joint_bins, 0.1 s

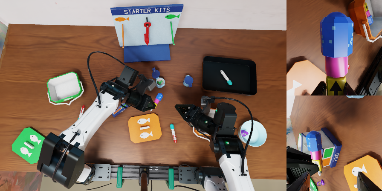R joints 1 60 32 -18 -43 50, 269 -138 167, 51 67 -54, -26 -47 -84, 42. L joints -27 103 73 -44 44 -6, 287 -23 143, -12 -71 -70, -42 -60 68, 15. Camera 145 6 874, 25 1 -97, 3 -100 0

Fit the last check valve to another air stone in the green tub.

123 130 131 121 127 120 107 133 127 128 125 127 131 0
